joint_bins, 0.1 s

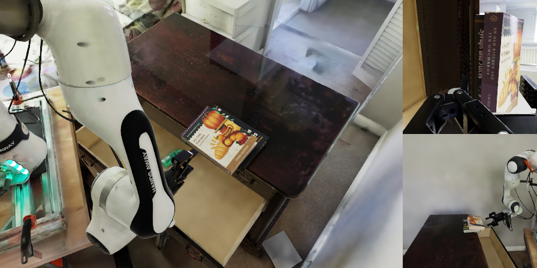R joints -14 44 -33 -134 108 91 -76, 455 -192 51, 79 51 -34, 30 17 94, 65. Camera 331 -572 771, 21 52 -83, 93 -38 0

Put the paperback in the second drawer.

127 130 129 128 130 127 128 190
